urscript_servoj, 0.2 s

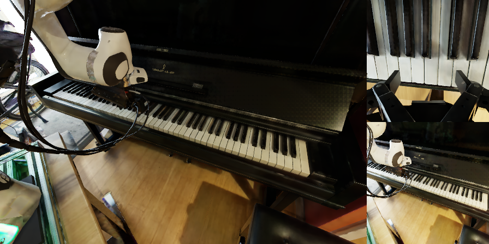R joints -29 30 39 -142 -31 162 12, 421 171 15, -7 16 -98, 41 -89 -18, 88. Camera 271 -411 476, 43 56 -70, 76 -65 -5
servoj([-0.4993, 0.5294, 0.6892, -2.4744, -0.5480, 2.8269, 0.2140])
rq_move(0)

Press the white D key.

servoj([-0.4919, 0.5306, 0.6831, -2.4725, -0.5506, 2.8259, 0.2165])
